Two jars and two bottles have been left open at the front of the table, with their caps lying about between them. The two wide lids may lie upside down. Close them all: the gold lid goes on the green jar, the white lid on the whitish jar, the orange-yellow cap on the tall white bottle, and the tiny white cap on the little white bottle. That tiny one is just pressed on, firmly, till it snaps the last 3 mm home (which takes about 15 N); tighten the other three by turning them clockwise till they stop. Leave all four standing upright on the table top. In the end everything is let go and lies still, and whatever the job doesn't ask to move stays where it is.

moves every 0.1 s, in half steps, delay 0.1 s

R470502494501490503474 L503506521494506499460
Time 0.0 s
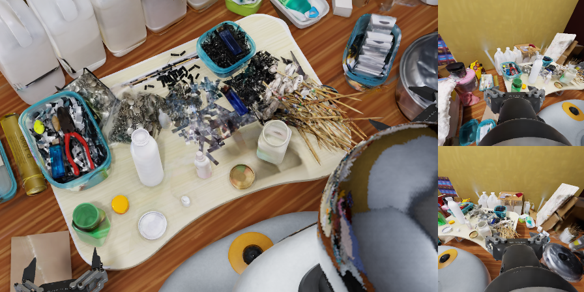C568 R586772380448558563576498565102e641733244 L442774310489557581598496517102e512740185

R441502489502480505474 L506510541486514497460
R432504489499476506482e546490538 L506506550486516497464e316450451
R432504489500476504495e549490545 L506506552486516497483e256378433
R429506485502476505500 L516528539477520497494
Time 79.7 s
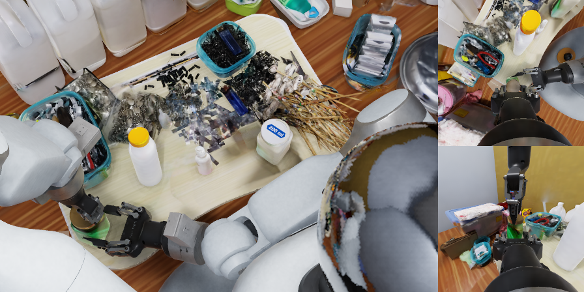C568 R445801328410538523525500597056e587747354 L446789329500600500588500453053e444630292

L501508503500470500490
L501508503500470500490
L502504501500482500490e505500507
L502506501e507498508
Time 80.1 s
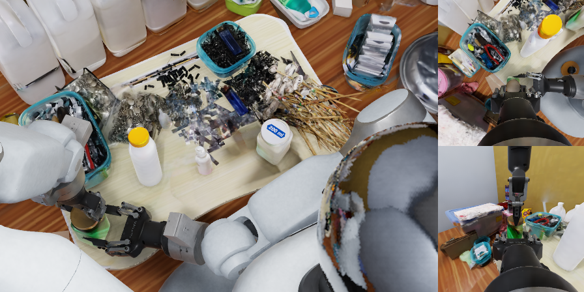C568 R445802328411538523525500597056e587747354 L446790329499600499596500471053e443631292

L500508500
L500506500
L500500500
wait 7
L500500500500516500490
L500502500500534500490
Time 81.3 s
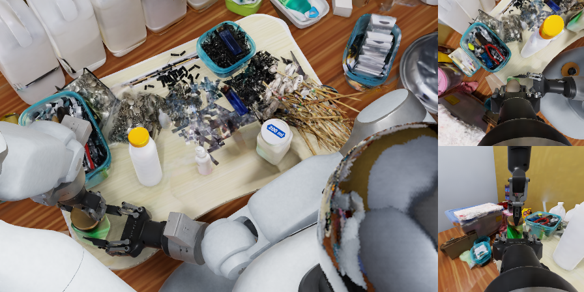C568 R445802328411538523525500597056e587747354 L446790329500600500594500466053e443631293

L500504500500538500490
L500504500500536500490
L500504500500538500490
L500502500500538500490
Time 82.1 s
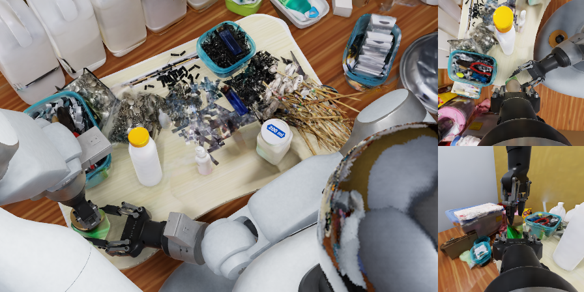C568 R445802328410538523525500597056e587747354 L447790329499600500560500420053e446630294

L499502502500536500490
L499502502500536500490e496502498
L499502502500538500490e491504496
L499504502501536498490
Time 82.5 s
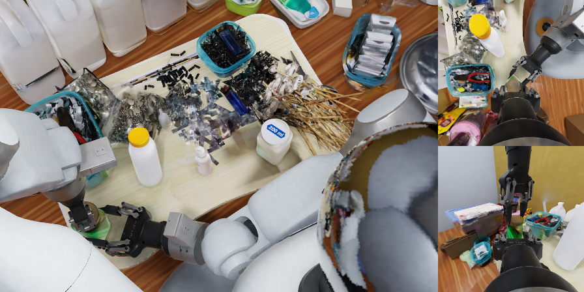C568 R445802328411538523525500597056e587747354 L447790329500600500531500405053e446630295

L499506502500536500490
L497506501500538500490
L497502501500538500490e491504496
L497498501500536500490e487504489
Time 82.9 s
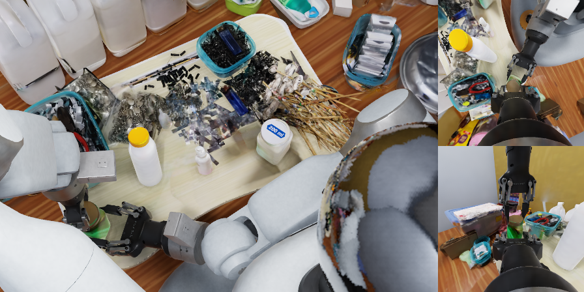C568 R445801328410538523525500597056e587747354 L447790329500600499515500401053e446630295

L497504501500558500490e485508490
L499506502501542498490
L499506502500536500490
L499506502500538500490
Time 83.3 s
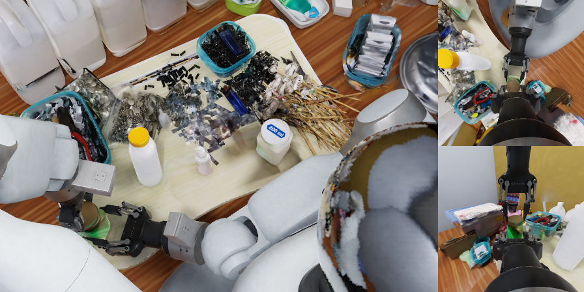C568 R445802328411538523525500597056e587747354 L447790329500600500478500402053e446630294

L500500500500500500490
L500500500500500500490
L499500502500510500490
hold
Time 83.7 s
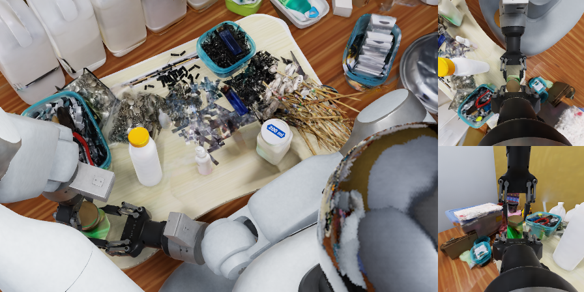C568 R445802328411538523525500597056e587747354 L446790329500600499471499404053e446630295

hold
hold
L502500501500518500490
L500500500500536500490
R501500498500500500530 L500500500500522500519e492502494
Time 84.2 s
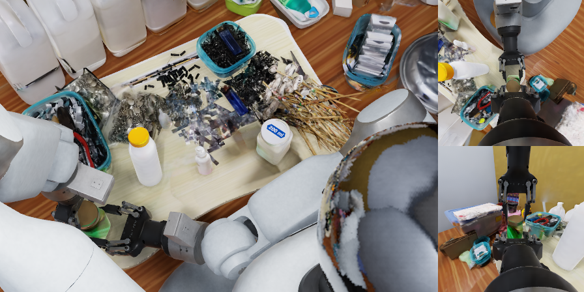C568 R445802328411538524525500597056e587747354 L446790329500600500458499409054e447630295

R501500498500500500530 L500500500500504500519e488504492
R500502500500500500526 L502502501501500498517
R502506505498500499509 L502502501500500500506
R502506505
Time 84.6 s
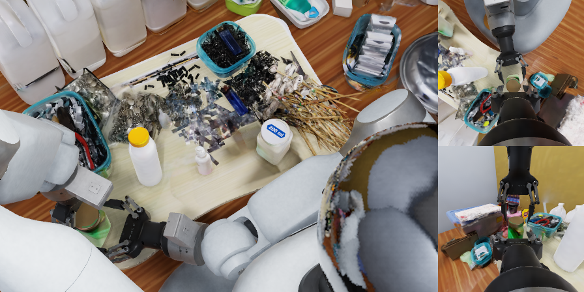C568 R445801327410538522524501597085e587747354 L447790329500600499456499410071e446630295

R504504506
R504502506
R502502505
R527488495 L498474499
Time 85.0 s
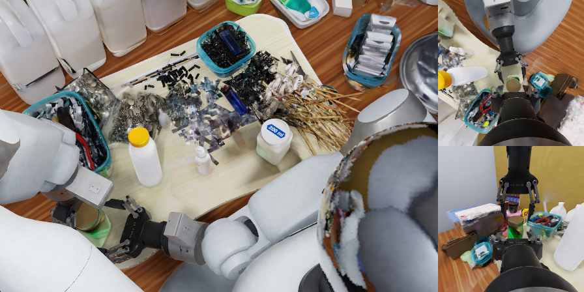C568 R445801328410538523525500597085e589747355 L447790329500600499456499410071e447629294

R553474488 L498446499
R541478485e541502498 L496454503
R541466498e549494504 L484452483e492470440
R555448516 L474438458e487462413
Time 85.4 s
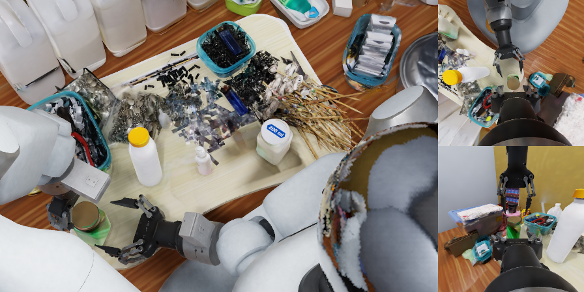C568 R454796327410538523525500597085e597745357 L445781327499600499456498410071e448623286

R568430520 L465426454
R572420518 L462426450
R544448506e554482504 L475456470
R512478499e521500495 L493486492
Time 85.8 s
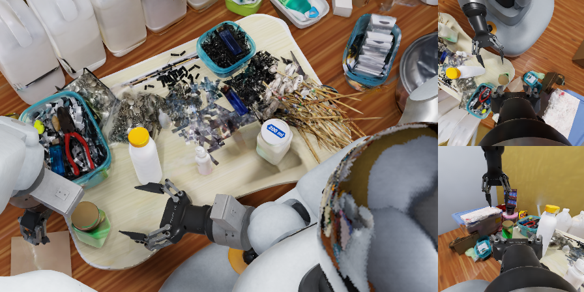C568 R466784332410538523525500597085e608740360 L439769319499600499457499410071e448617273

R501498494
R501500494
R501500494
R500500496
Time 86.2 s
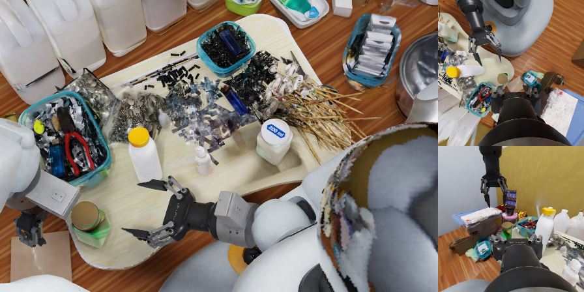C568 R466784331410538523525500597085e610740359 L439769318499600499456499410071e448616271

hold
hold
hold
hold
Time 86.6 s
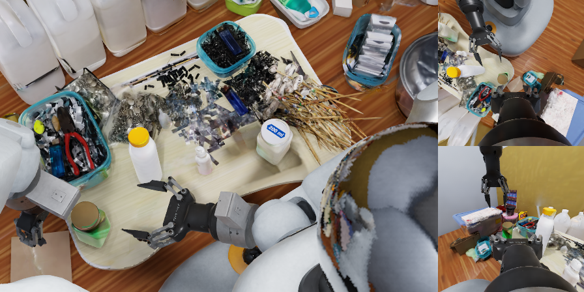C568 R466784331410538523525501597085e610740359 L439769318499600499456499410071e448616271

hold
hold
hold
hold
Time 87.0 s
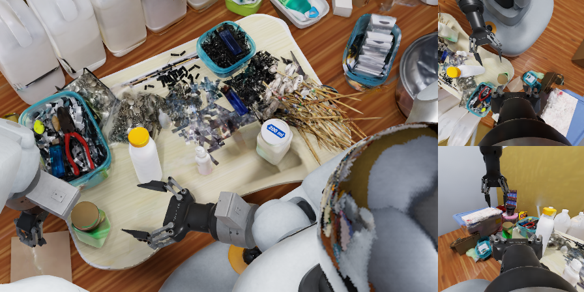C568 R466784331410538523525501597085e610740359 L439768318499600499457499410071e448616271

hold
hold
hold
hold
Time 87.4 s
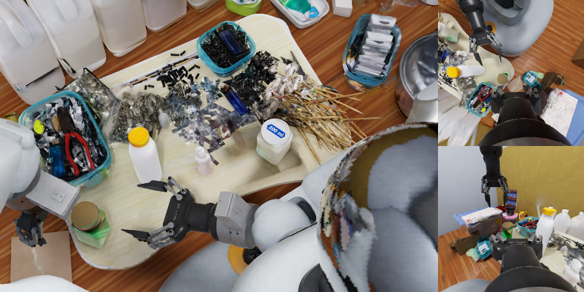C568 R466784331410538523525501597085e610740359 L439768318500600499457499410071e448616271

done
